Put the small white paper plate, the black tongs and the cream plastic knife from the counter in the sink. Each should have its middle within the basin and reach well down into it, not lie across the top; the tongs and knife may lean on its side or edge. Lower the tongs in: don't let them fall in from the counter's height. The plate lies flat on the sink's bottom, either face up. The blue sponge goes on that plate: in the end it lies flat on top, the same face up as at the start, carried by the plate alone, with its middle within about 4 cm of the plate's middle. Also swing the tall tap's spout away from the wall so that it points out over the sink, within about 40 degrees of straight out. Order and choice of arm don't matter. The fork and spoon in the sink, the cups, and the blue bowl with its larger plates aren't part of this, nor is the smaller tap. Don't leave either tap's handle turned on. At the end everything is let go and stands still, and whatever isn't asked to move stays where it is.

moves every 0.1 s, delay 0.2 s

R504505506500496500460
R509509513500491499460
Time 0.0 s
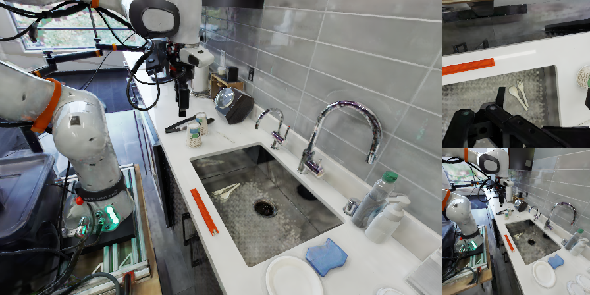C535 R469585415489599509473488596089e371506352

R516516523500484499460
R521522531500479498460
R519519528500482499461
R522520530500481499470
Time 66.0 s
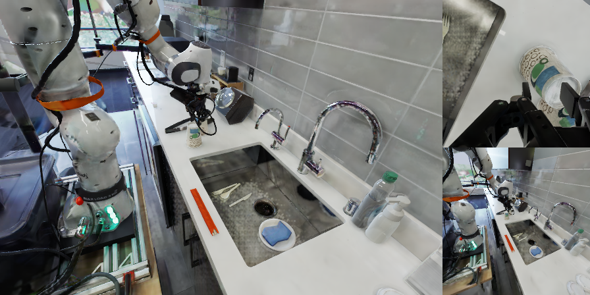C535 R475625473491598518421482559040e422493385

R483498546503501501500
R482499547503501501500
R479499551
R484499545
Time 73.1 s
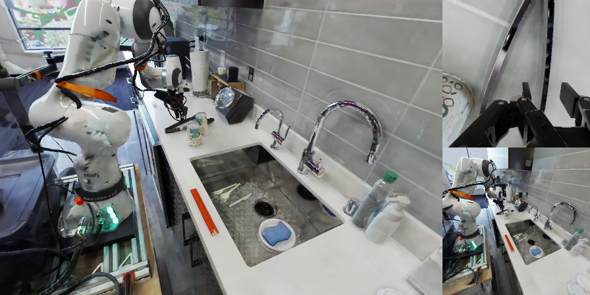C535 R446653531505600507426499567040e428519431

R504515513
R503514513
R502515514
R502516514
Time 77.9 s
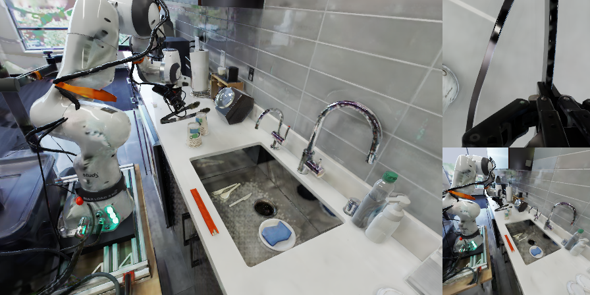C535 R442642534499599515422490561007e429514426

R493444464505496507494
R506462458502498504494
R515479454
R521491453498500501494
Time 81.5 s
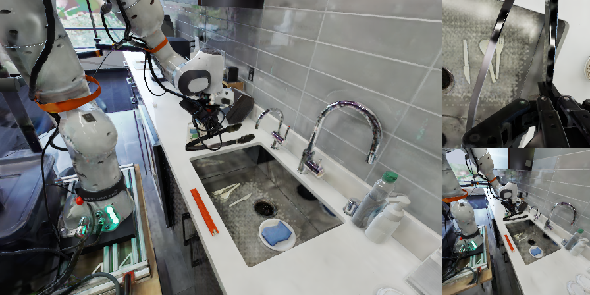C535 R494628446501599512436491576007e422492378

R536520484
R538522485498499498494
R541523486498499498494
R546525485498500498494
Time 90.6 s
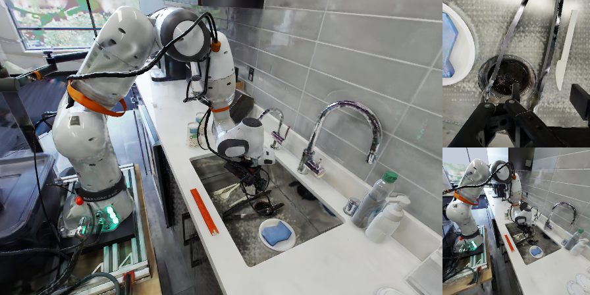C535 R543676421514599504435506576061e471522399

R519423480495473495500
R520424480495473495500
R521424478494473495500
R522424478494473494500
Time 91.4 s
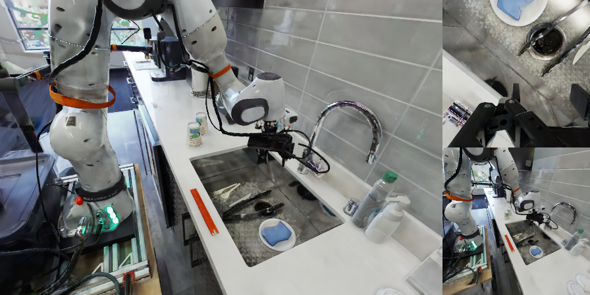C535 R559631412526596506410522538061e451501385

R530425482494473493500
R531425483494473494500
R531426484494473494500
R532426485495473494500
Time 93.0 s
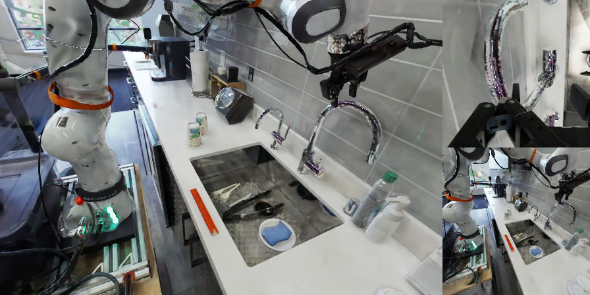C535 R598565408539590518415543470061e453502379

R528499503
R524499502
R521499501
R520499500
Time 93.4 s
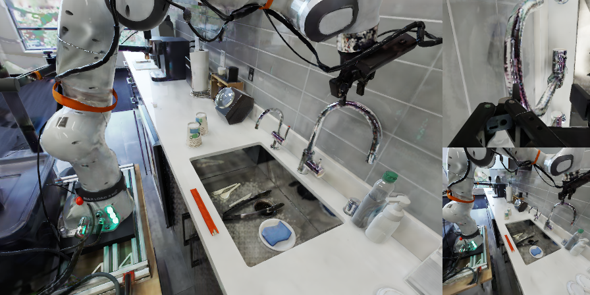C535 R604565411539590518415543469061e460506381

R519500500
R518501500
R516501499
R513502497
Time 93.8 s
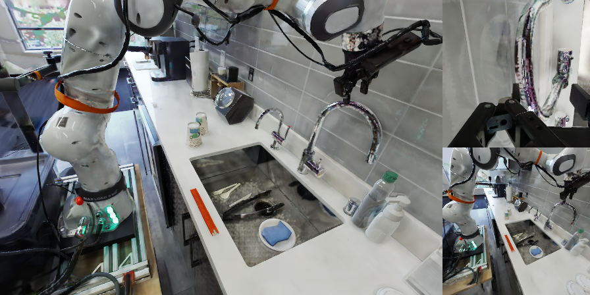C535 R608564412539590518416543468061e463508382

R511501496
R509501495
R507501495
R507502495
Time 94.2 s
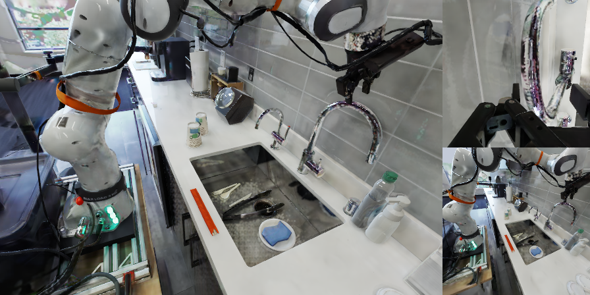C535 R610564413539590518416543467061e465510382

R507502495
R506502494
R505502495
R503501496
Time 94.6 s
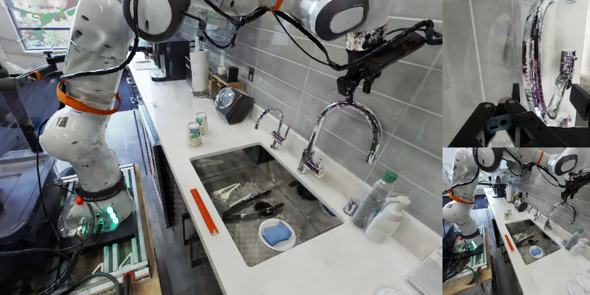C535 R610564413539590518416543467061e466511382

R501500498
hold
hold
hold
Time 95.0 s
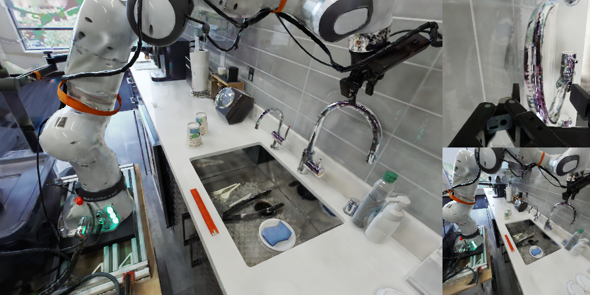C535 R612565412539590518416542467061e468512382

hold
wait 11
R503510501
R506520503
R511529505
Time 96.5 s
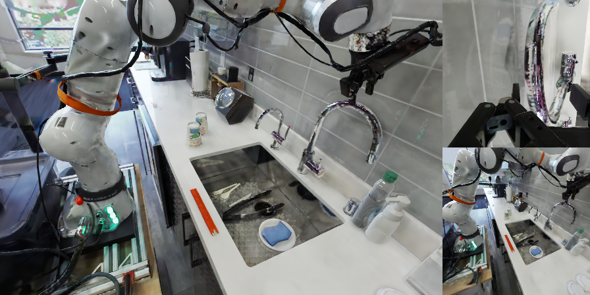C535 R612565412539591518416542467061e468512382

R517535507
R519536508501502498500
R518536508501503498500
R507525504503508499500
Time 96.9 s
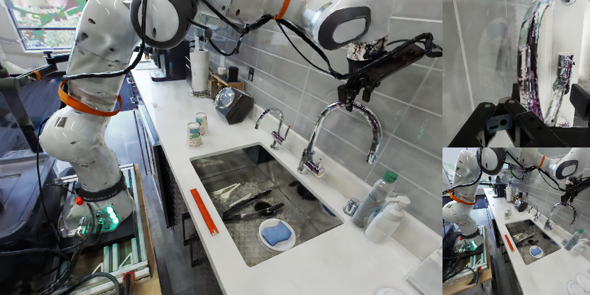C535 R612572412536591517415540467061e469513382

R495516499505512501500
R484509495507515502500
R475506492508517503500
R464505491509520504500
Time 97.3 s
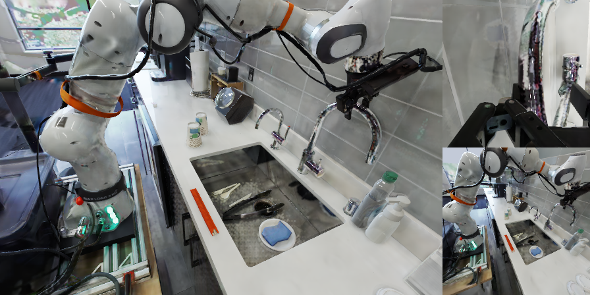C535 R614578413538591517413541474061e470515383

R457505491510523504500
R452505495511524504500
R448505499511525505500
R447505504512525505500
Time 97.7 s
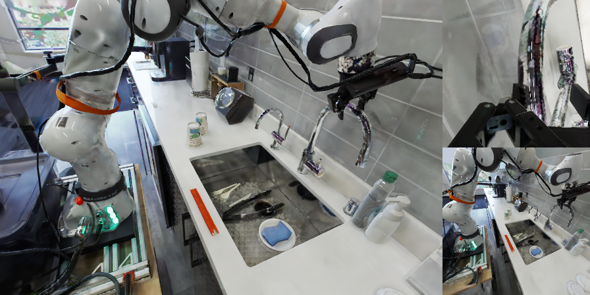C535 R607578410538591517409540494061e464509382

R447506509512525505500
R449506516512525505500
R450506521512524505500
R453506526512524504500
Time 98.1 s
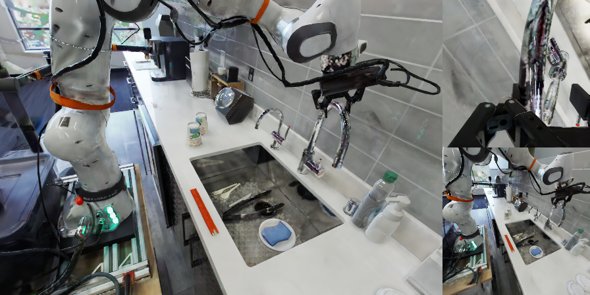C535 R595578410538591516409535521061e453502381

R457506529511524504500
R461505532511524504500
R465504535510524504500
R469499533510522503500
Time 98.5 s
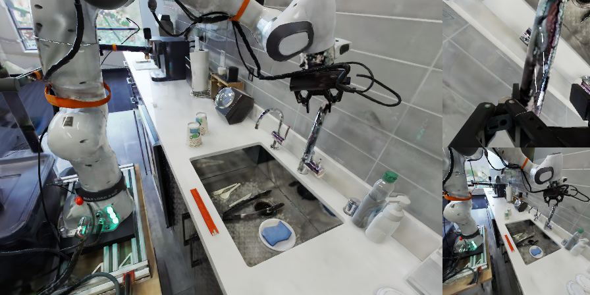C535 R583578416538591517415526546061e444497380

R472494531509520503500
R472474516507514501500
R470455502504508500500
R467438489502504499500
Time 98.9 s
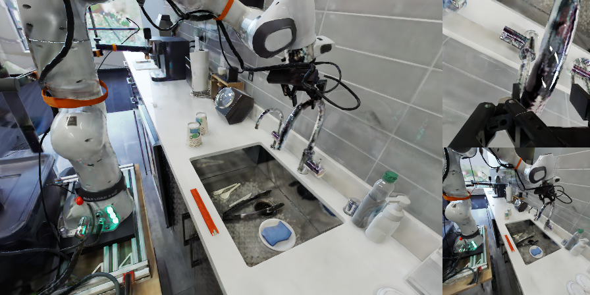C535 R574578424537591517426518565061e437495379

R463427483
R472446486
R483469490
R494491494
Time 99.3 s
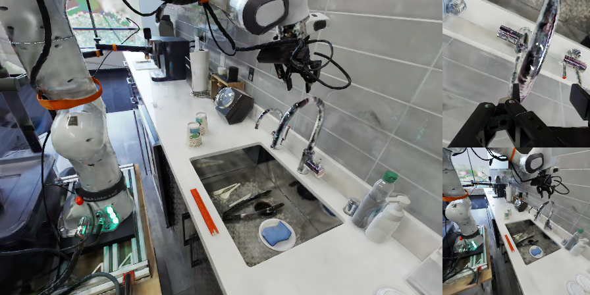C535 R565562423538591517429516569061e428492376

R501502497
R505504498
R506501499
R506498500
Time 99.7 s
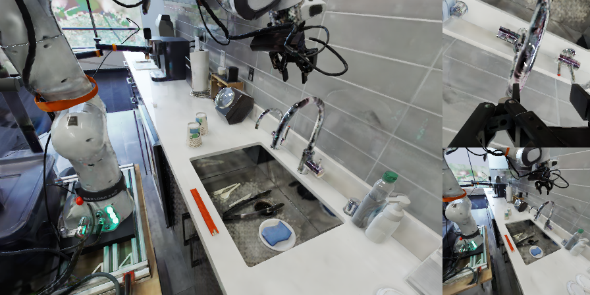C535 R561557421538591517429516569061e422491373

R506497501
R506496502
R505496502
R504497502
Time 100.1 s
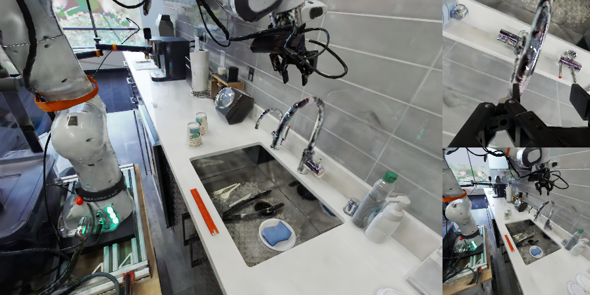C535 R561557420537591517430516570061e422491373

R503498502
R502499502
hold
hold
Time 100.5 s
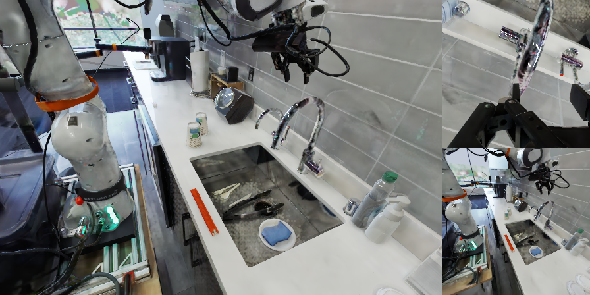C535 R562557420538591517430516570061e423492373

hold
hold
hold
hold
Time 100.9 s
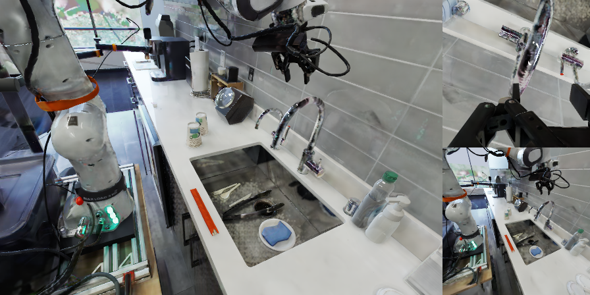C535 R563557421538591517430516570061e423492373

hold
hold
hold
hold
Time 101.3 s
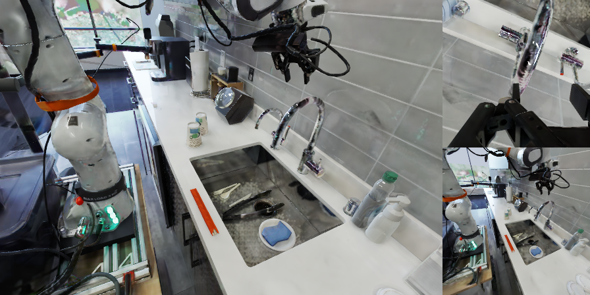C535 R563557421538591517430516570061e423492373

hold
hold
hold
hold
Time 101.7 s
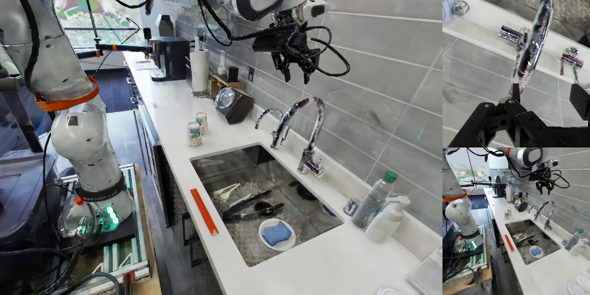C535 R563557421538591517430516570061e423492373

hold
hold
hold
hold
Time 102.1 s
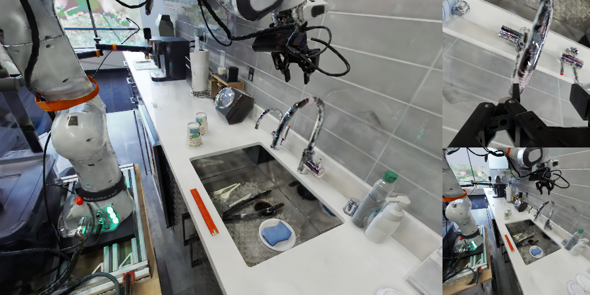C535 R563557421538591517430516570061e423492373

done
